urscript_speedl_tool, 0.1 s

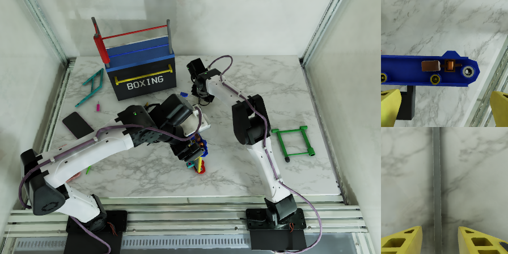R 62 926 700, 4 90 44, 91 15 -39, 31. L 5 712 365, 49 83 25, 45 0 -89, 80. Camera 946, 0 87 50, 100 -1 0

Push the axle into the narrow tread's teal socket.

speedl(in_tool([-0.001, 0.004, -0.001, 0.00, 0.00, 0.00]), a=5) # right
rq_move(172) # right
speedl(in_tool([0.000, 0.000, 0.000, 0.00, 0.00, 0.00]), a=5) # left
rq_move(34) # left
